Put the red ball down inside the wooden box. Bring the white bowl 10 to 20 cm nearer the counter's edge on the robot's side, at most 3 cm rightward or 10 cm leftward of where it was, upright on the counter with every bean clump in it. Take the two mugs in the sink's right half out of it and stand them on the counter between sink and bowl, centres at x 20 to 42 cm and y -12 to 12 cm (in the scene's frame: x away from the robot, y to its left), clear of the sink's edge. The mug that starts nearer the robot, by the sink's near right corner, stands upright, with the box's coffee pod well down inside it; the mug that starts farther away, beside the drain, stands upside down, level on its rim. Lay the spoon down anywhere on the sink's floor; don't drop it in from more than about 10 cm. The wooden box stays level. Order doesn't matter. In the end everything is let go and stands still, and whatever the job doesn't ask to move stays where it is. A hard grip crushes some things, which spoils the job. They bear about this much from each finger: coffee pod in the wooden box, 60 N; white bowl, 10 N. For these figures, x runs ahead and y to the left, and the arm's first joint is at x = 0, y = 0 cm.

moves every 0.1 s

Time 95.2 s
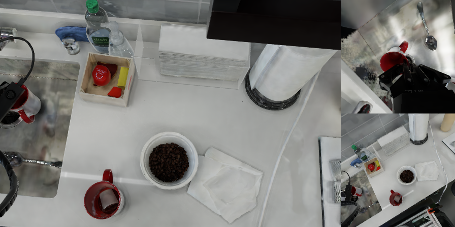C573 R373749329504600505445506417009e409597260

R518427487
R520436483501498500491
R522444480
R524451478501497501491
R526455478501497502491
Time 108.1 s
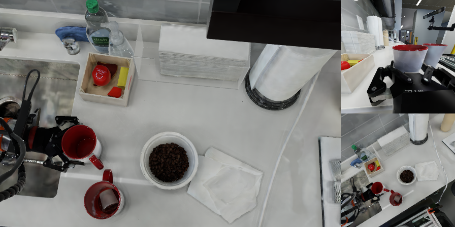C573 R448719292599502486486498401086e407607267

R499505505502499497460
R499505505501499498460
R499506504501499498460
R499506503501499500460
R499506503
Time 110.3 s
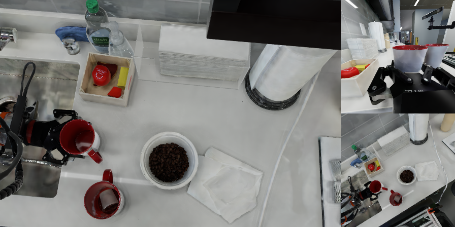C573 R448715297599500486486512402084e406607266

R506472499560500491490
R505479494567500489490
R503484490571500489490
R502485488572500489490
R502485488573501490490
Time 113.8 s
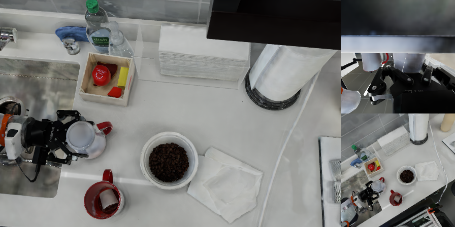C573 R449718296599499487513500599084e378613250

R499499496
R499499498
hold
hold
hold
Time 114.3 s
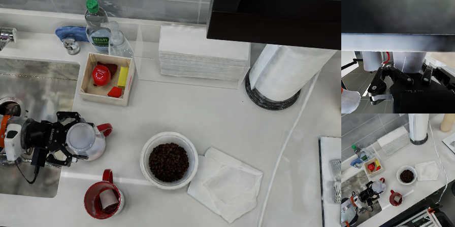C573 R449718295599500487513501599084e379612250

hold
hold
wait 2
R500499501500500499514
R500499500
R490498502
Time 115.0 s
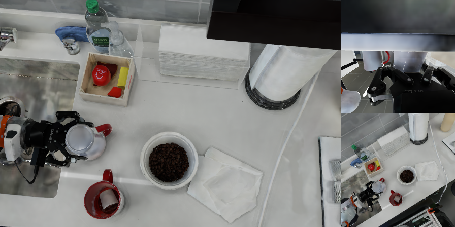C573 R449718295599501487513501599087e379611250

R479497504e483509487
R468497506e478511482
R461497507
R460494509
R466494509
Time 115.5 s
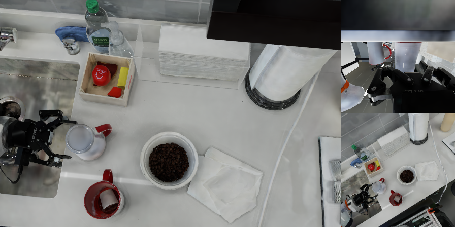C573 R439716296599501488512500599087e375611245

R474495509e480516485
R479486508e483509483
R481476508
R486481507
R491490504
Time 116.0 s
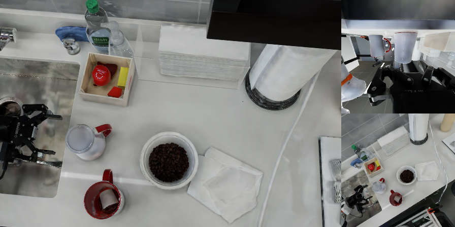C573 R430709298599500488512500599087e371611239

R496497502
hold
R499501501
R499502501
R499502502
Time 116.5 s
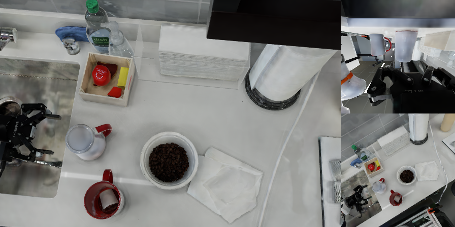C573 R430708298599500487513500599087e371610238

R498502503
R498502503
R499503502
R500503501
R501502501
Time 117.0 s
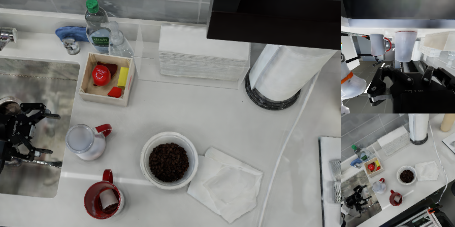C573 R429708298599500487513501599087e371611238

hold
hold
hold
hold
hold
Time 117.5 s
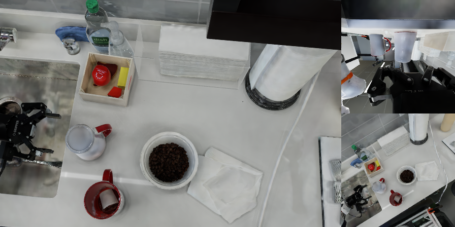C573 R429708299599499487513500599087e370612238

hold
hold
hold
hold
hold
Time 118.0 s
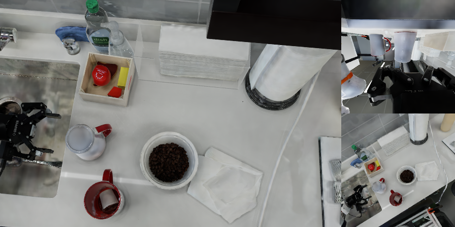C573 R429708299599499487513500599087e370612238

hold
hold
hold
hold
hold
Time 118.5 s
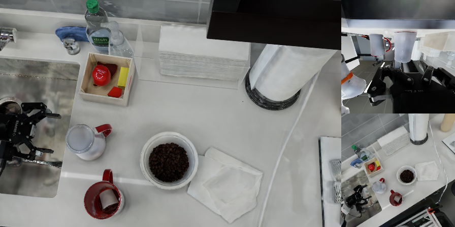C573 R429708299599499487513500599087e370612238

done
